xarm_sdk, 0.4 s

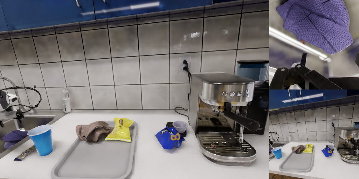R 580 641 31, 33 31 -89, -68 73 -1, 86. Camera -3 -337 414, 94 22 -25, 21 -97 -7
arm.set_servo_cartesian([579.8, 641.0, 30.7, -179.7, 27.0, -136.8])
arm.set_gripper_position(847)

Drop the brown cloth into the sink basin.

arm.set_servo_cartesian([578.5, 640.0, 31.5, -179.7, 26.9, -136.9])
arm.set_gripper_position(850)
